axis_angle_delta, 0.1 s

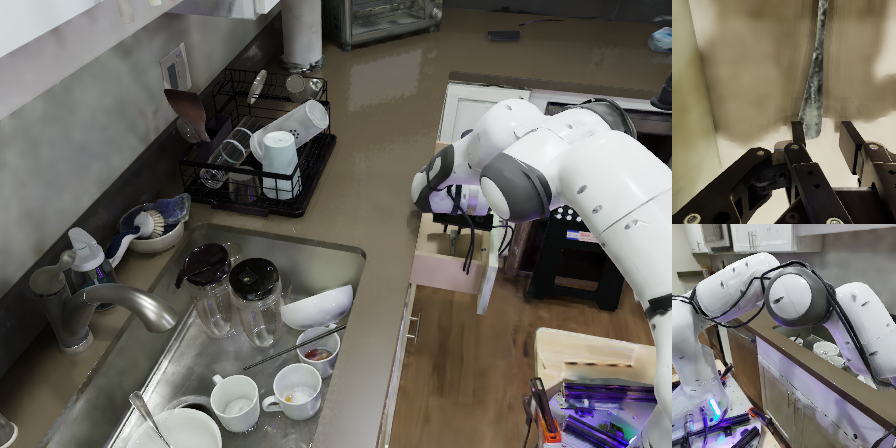R 314 -682 -150, 4 -28 -96, 100 2 4, 31. Camera 355 447 764, 18 -75 -64, -97 -24 0

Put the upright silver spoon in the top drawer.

position: 0.0 0.1 5.0; rotation: 0.81 0.31 -0.50 0.1; gripper: 3.1
